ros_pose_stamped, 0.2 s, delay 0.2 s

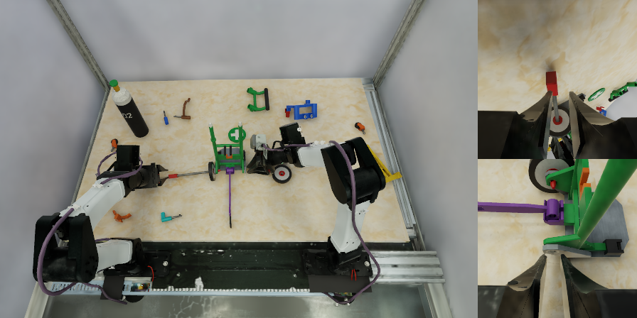R 314 -46 45, -3 93 -36, 100 3 0, 15. L 289 252 54, 51 -9 -86, 86 7 50, 20. Camera -158 -46 946, 49 4 -87, 1 -100 -4
right_pose: {position: {x: 0.3137, y: -0.0456, z: 0.0452}, orientation: {x: -0.575, y: -0.590, z: -0.394, w: 0.407}}
right_gripper: {position: 0.0154}
left_pose: {position: {x: 0.2892, y: 0.2519, z: 0.0541}, orientation: {x: 0.666, y: 0.696, z: 0.148, w: 0.222}}
left_gripper: {position: 0.0200}

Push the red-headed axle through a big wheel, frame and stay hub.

right_pose: {position: {x: 0.3134, y: -0.0458, z: 0.0450}, orientation: {x: -0.576, y: -0.590, z: -0.393, w: 0.408}}
right_gripper: {position: 0.0145}
left_pose: {position: {x: 0.2846, y: 0.2522, z: 0.0480}, orientation: {x: 0.665, y: 0.700, z: 0.148, w: 0.214}}
left_gripper: {position: 0.0196}
